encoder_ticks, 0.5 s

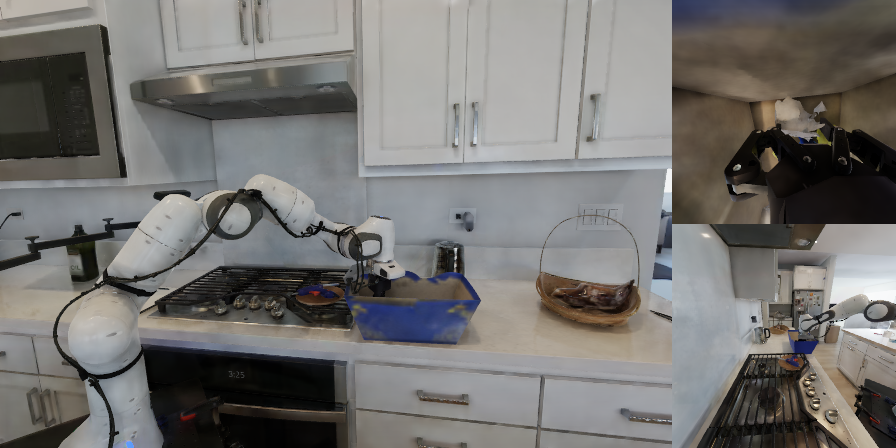R joints -5 38 0 -84 1 120 43, 709 -48 25, -3 4 -100, 75 66 0, 65. Camera 51 -812 519, 54 82 -17, 83 -55 -3
1994,2475,2053,1098,2057,3417,2532,65

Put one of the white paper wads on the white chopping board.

1993,2474,2053,1100,2057,3405,2531,25
